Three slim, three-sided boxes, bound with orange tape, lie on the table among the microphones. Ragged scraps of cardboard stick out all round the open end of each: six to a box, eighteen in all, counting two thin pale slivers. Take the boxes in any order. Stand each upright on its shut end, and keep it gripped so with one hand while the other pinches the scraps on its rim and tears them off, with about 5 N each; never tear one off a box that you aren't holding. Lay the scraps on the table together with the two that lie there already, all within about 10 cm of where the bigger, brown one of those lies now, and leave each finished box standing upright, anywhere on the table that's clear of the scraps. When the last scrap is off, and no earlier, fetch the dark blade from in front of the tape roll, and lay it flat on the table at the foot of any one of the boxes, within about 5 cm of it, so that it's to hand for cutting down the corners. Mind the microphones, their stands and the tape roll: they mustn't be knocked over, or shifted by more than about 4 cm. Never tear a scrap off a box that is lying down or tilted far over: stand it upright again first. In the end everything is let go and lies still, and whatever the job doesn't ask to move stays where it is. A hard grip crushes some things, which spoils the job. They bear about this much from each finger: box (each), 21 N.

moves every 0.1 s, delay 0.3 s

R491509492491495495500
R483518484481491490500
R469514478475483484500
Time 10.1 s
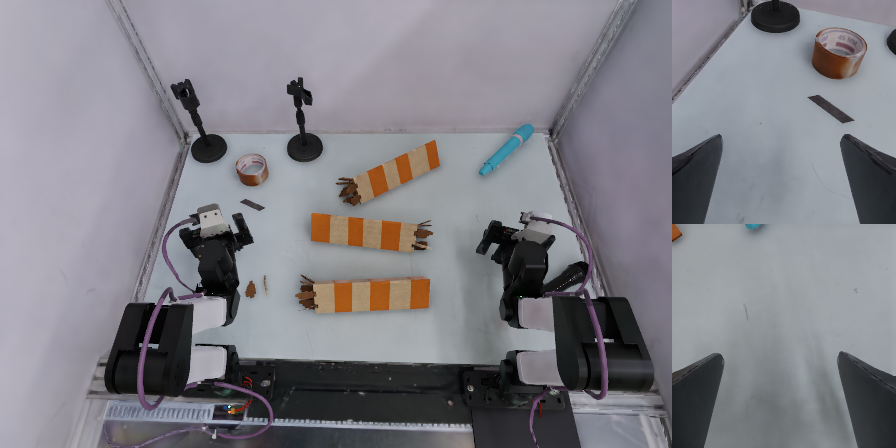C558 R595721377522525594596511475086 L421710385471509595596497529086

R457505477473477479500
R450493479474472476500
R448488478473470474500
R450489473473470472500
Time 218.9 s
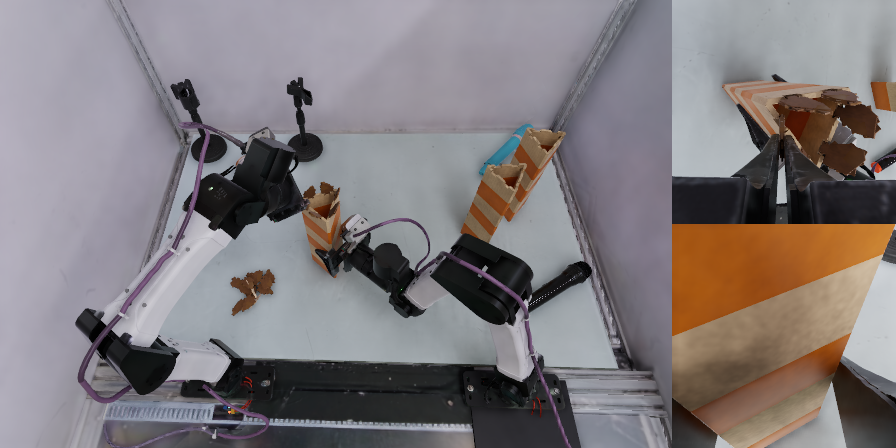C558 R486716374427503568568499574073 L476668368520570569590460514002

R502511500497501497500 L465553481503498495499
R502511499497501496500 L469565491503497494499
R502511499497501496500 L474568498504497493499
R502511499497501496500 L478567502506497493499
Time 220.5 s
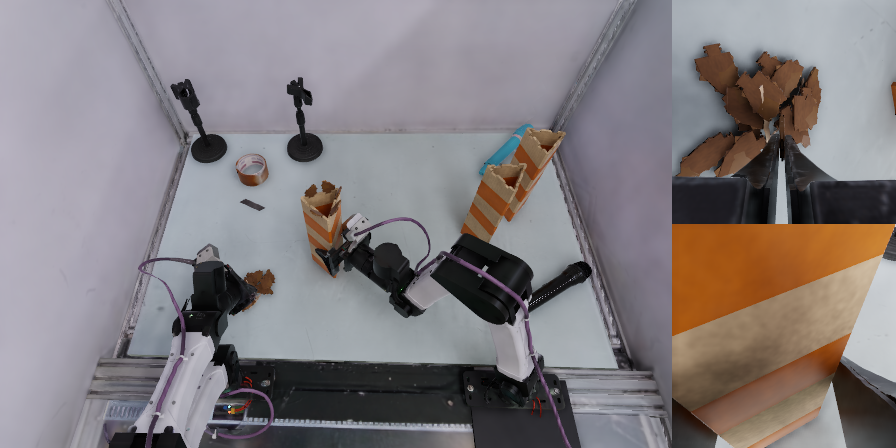C558 R486717374427503568568500573073 L440733351508568572581453535002

R502511499497501496500 L504499504504504499499
R502511499497501496500 L504499504503503499499
R502511499497501496500 L503500502502502499499
R502511499497501496500 L502499501
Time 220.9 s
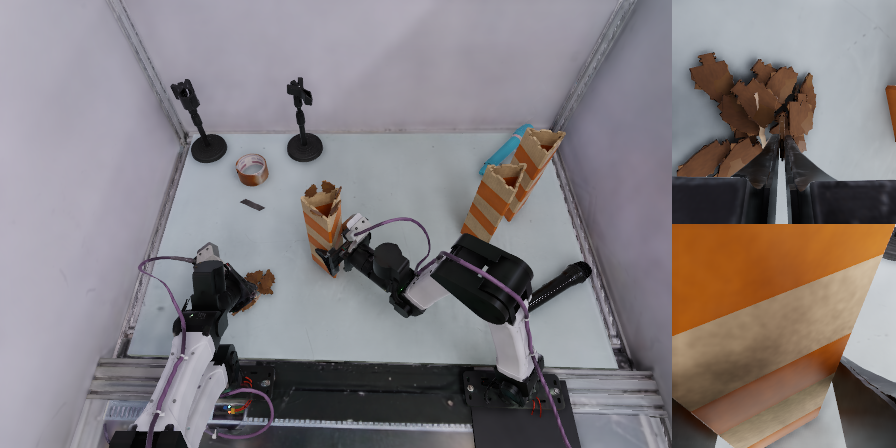C558 R486717374427503568568500573073 L440732353509567574581452533002

R502511499497501496500
R502511499497501496500
R502511499497501496500
R502511499497501496500
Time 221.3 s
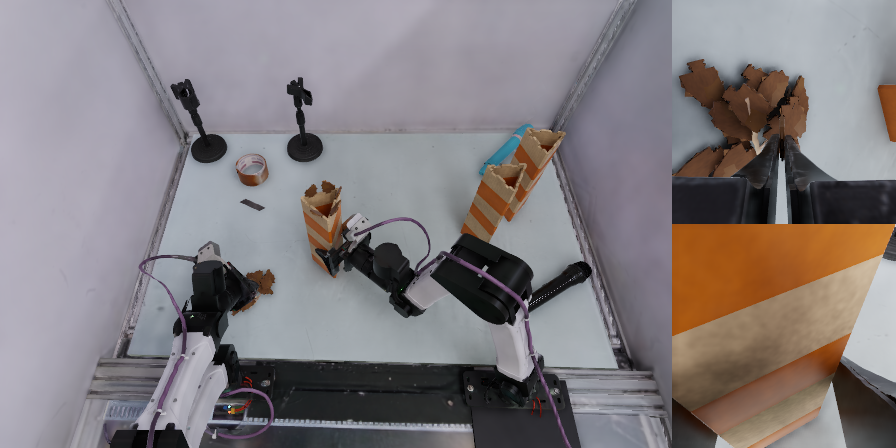C558 R486717374427503568568500573073 L441732353511565575582451530002

R502511499497501496500
R502511499497501496500 L499501500500500500525
R502511499497501496500 L499501499499500500525
R502511499497501496500 L500501499499500500521
R502511499497501496500
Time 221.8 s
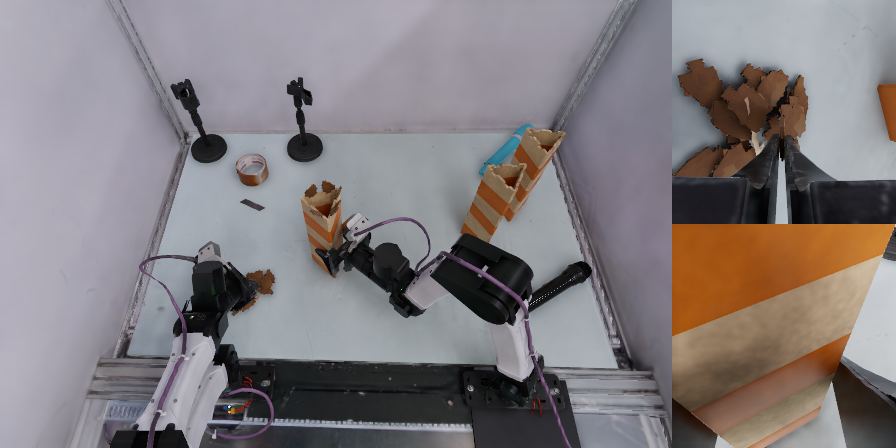C558 R486717374427503568568500573073 L441732353512564576582451530003

R502511499497501496500
R502511499497501496500
R502511499497501496500
R502511499497501496500 L501489495495498499518
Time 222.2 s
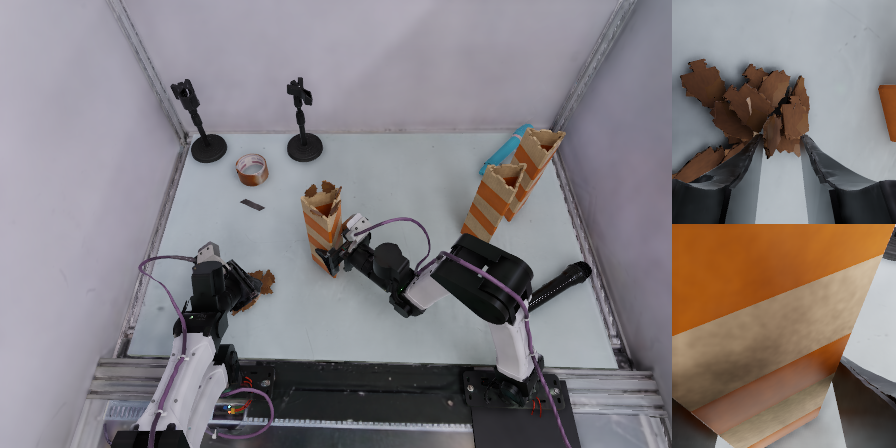C558 R486717374427503568568500573073 L441732353511565576582451530026

R502511499497501496500 L500478491491496499518
R502511499497501496500 L506453492490493498513
R502511499497501496500 L512432495491491497500
R502511499497501496500 L521425494490490495500
R502511499497501496500 L523428492488487495500
